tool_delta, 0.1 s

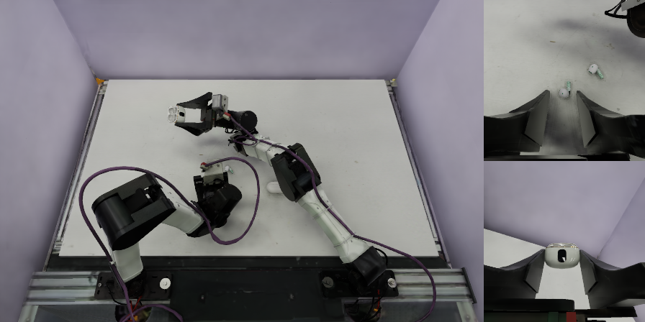R -190 763 623, -90 -43 -12, 5 -35 93, 54. L -102 919 476, -16 34 93, 99 2 17, 42. Camera 949, -1 86 52, 100 1 0

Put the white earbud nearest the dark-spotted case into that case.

R500500500500500500459 L498504507497501499501
